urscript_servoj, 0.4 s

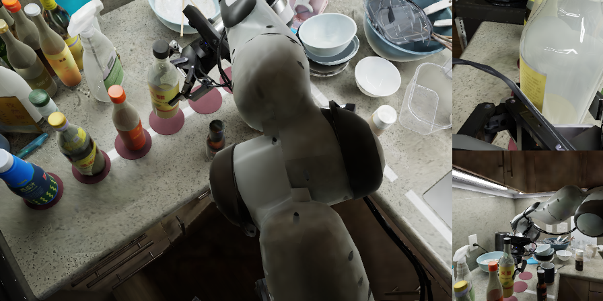R joints 22 58 -29 -67 74 68 38, 591 277 141, -54 76 -37, 79 60 8, 67. Camera 156 201 853, 37 -8 -92, -4 -100 7
servoj([0.3840, 1.0123, -0.5071, -1.1689, 1.2950, 1.1847, 0.6713])
rq_move(60)

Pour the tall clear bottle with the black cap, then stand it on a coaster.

servoj([0.3819, 1.0728, -0.4923, -1.1509, 1.2948, 1.2129, 0.7265])
rq_move(176)
